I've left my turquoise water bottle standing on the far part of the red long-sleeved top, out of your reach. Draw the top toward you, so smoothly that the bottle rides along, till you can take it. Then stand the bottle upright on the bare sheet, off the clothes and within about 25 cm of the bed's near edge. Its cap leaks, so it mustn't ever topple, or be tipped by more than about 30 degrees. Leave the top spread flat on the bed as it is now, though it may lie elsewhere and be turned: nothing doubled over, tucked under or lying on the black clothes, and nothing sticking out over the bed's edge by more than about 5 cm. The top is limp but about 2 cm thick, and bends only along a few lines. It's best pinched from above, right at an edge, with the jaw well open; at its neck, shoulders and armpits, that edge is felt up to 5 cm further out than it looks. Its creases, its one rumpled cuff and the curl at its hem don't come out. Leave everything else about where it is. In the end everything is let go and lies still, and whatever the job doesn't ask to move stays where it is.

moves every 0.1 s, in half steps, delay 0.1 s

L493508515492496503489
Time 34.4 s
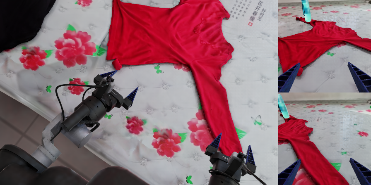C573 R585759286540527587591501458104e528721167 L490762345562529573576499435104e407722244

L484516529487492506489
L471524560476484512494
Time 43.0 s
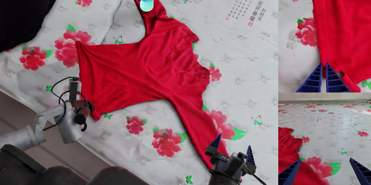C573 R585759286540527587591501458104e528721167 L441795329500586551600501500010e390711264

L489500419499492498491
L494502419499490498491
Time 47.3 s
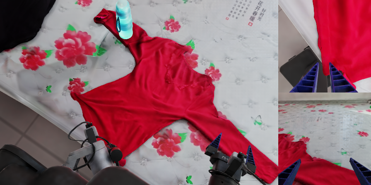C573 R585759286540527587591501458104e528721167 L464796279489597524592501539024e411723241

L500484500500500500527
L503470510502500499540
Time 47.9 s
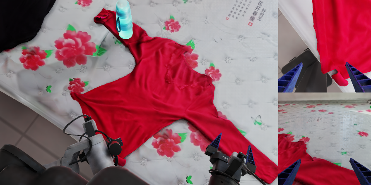C573 R585759286540527587591501458104e528721167 L464786286490596526593500537097e411724248

L513466616524520500500
L513476621526522501500
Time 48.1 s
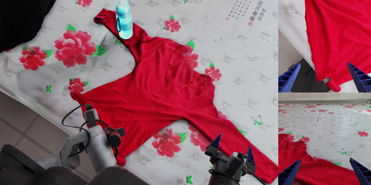C573 R585759286540527587591501458104e528721167 L465781297492594534595497531102e411724254

L513478621526520501500
L513478621524520500500
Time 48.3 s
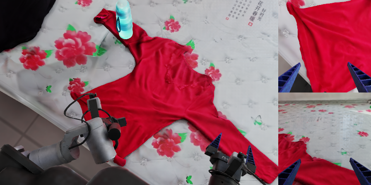C573 R585759286540527587591501458104e528721167 L467778309495590543597494523102e411723261

L511476620524522500500
L510476621526522501500
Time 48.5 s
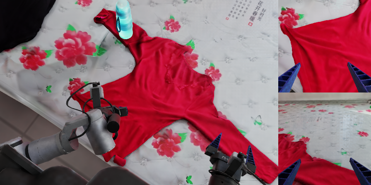C573 R585759286540527587591501458104e528721167 L469777319498587549598493516102e410722265

L511478620526520501500
L511476620526520501500
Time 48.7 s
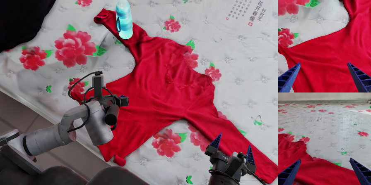C573 R585759286540527587591501458104e528721167 L471774334504581559600492505102e408719272

L510476618526522501500
L509476619526522501500
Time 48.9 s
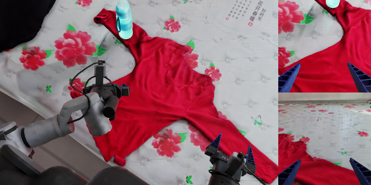C573 R585759286540527587591501458104e528721167 L472772343508577564600492498102e407717276

L509478619526520501500
L509476619526520501500
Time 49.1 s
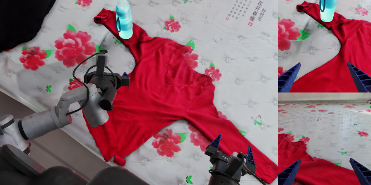C573 R585759286540527587591501458104e528721167 L474769359515569571599492486102e406714282

L509476619526520501500
L507480610523518501500
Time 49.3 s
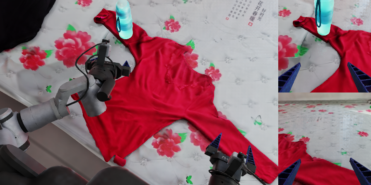C573 R585759286540527587591501458104e528721167 L476766371521562576597494478102e406711286

L506482601521516502500
L501486578517512503500
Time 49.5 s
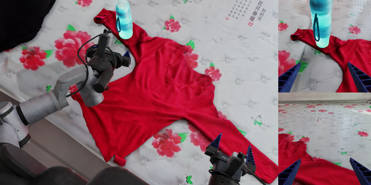C573 R585759286540527587591501458104e528721167 L477764382527555579596496471102e407709290

L500490559511510502500
L500494542508508501500
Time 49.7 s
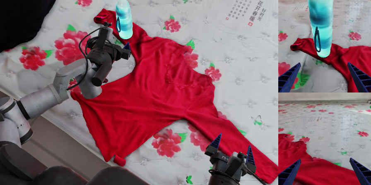C573 R585759286540527587591501458104e528721167 L478763389530551581594498466102e409708292

L499494533506504501500
L499498516
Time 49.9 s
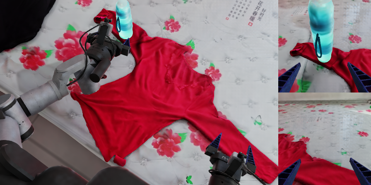C573 R585759286540527587591501458104e528721167 L478762393532549581593499464102e410707294

L499498506
hold
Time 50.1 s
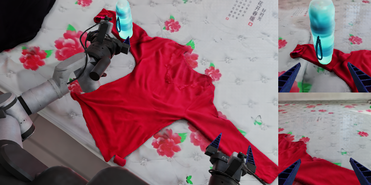C573 R585759286540527587591501458104e528721167 L478762395532548581593499464102e410707295

hold
L504502519
L511502536
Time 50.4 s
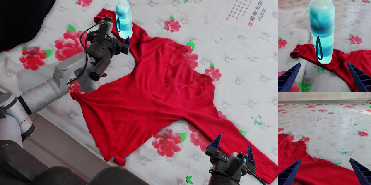C573 R585759286540527587591501458104e528721167 L478762395532549581593499464102e411706295

L523504560
L531508578
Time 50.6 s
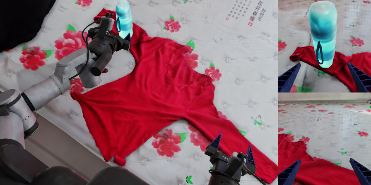C573 R585759286540527587591501458104e528721167 L480762400532549581593500464102e415705298

L526506575
L520506562
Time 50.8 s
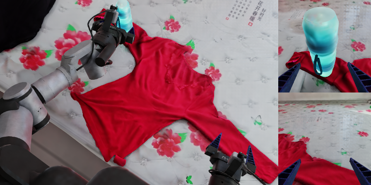C573 R585759286540527587591501458104e528721167 L484763408533548581593499463102e423703302

L514508544
L507504534
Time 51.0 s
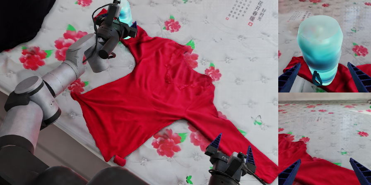C573 R585759286540527587591501458104e528721167 L486763414532548581593499463102e432700305

L502502516501500502460
L500500503501500502460
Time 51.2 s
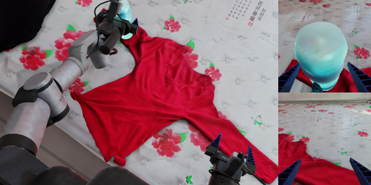C573 R585759286540527587591501458104e528721167 L486763417532548581593500463096e437698307

L499504498500500500460
L500502500500500500460
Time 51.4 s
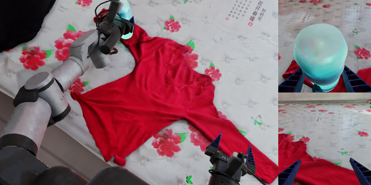C573 R585759286540527587591501458104e528721167 L486763417532548582593500463066e437698307

L500502500500498500460
L499502498500498500460
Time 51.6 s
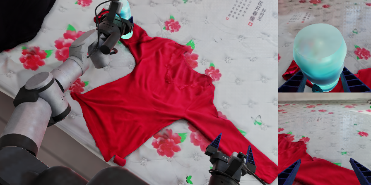C573 R585759286540527587591501458104e528721167 L486763417532548582593500463061e438698307

L499502498500500500460
L500492500
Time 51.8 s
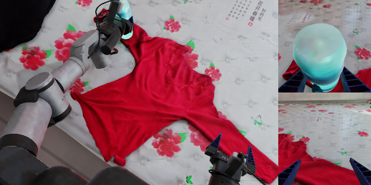C573 R585759286540527587591501458104e528721167 L486763417532548582593500464061e438698307

L500482500
L500474497
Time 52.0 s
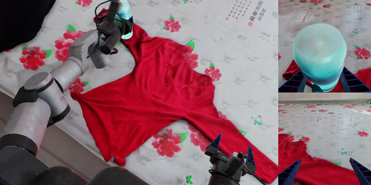C573 R585759286540527587591501458104e528721167 L486763417532548582593500464061e436698307

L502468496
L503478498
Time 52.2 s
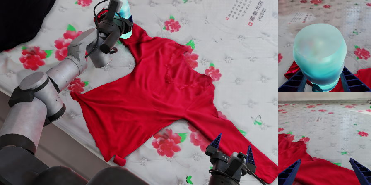C573 R585759286540527587591501458104e528721167 L486761416531549582593500464061e433698307

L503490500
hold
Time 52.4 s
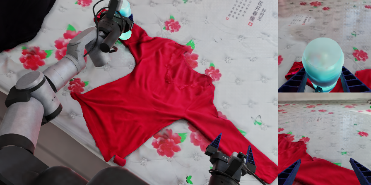C573 R585759286540527587591501458104e528721167 L487758416532548582593500463060e431697307

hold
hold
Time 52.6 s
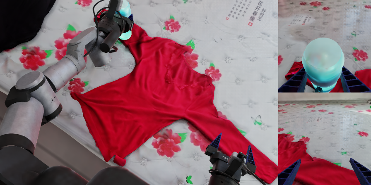C573 R585759286540527587591501458104e528721167 L486758416532548582593500463060e431697307

L497488500
L499474498
L501466502
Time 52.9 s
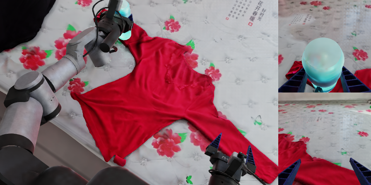C573 R585759286540527587591501458104e528721167 L486757416531549582593500464060e430697307

L505464504
L504478502
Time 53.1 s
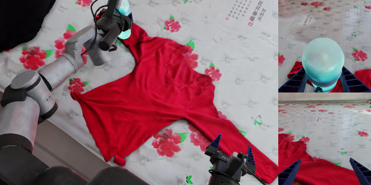C573 R585759286540527587591501458104e528721167 L486754416531549582593500464060e428696308

L501490502
L501494502
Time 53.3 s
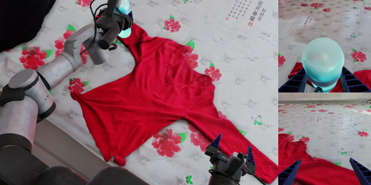C573 R585759286540527587591501458104e528721167 L486753416532548582593500464060e427696308

L502492503
L502492503
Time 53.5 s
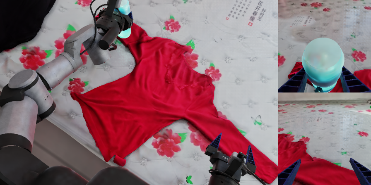C573 R585759286540527587591501458104e528721167 L486753415532549581593500464060e427696308

L502492503
L502492503
L502494503
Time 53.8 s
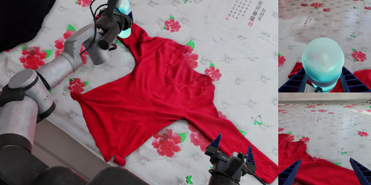C573 R585759286540527587591501458104e528721167 L486753416532548582593501464060e427696308

hold
hold
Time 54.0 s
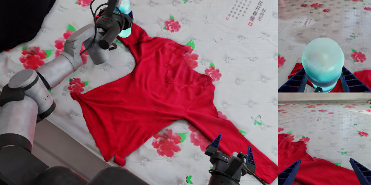C573 R585759286540527587591501458104e528721167 L486752416532548582593501463060e427696308

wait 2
L490500490500504500490
L482500481500506500490
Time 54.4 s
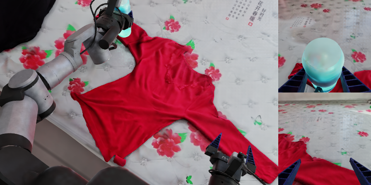C573 R585759286540527587591501458104e528721167 L486752416532548582593500463060e426696308

L466506463498512501490
L460504447497516500490
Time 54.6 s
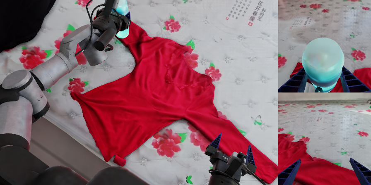C573 R585759286540527587591501458104e528721167 L484752413535548581592500460060e421696307

L453504445498516501490
L457506442500518500490
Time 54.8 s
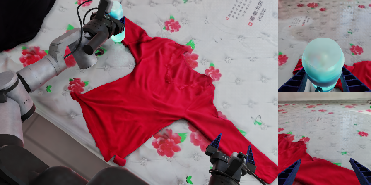C573 R585759286540527587591501458104e528721167 L480752410538548579590500457060e414695306

L453504448500516500490
L447508449498514501490
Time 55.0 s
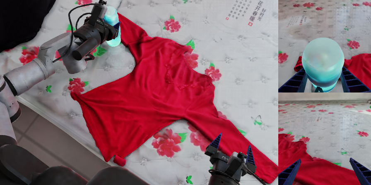C573 R585759286540527587591501458104e528721167 L476752404543548576587501451060e405693304

L448506454499512498490
L444508456499512498490
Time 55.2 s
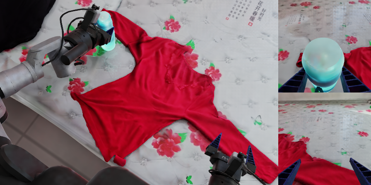C573 R585759286540527587591501458104e528721167 L469752398548548573584501445060e396690301

L441508459500512500490
L439508460498510501490
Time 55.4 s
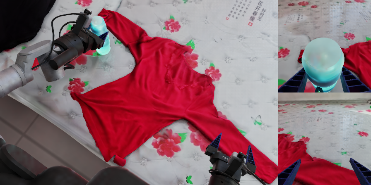C573 R585759286540527587591501458104e528721167 L463753394552548571581500441060e390687298

L441508459498510501490
L441508461500508500490
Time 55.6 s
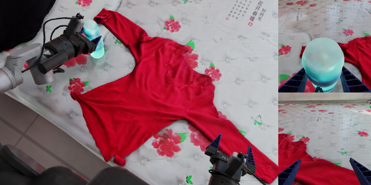C573 R585759286540527587591501458104e528721167 L457753390554548569578500438060e386685295

L438508461500506500490
L438508461498506501490
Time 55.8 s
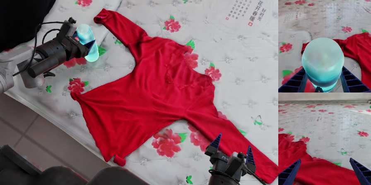C573 R585759286540527587591501458104e528721167 L453754387556548568577500436060e382683292

L439506462
L437506464
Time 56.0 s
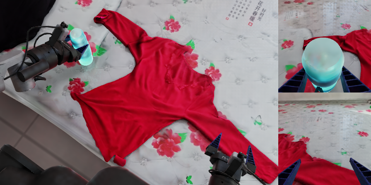C573 R585759286540527587591501458104e528721167 L447754383558548566575500434060e379681289

L436506462
L437504464
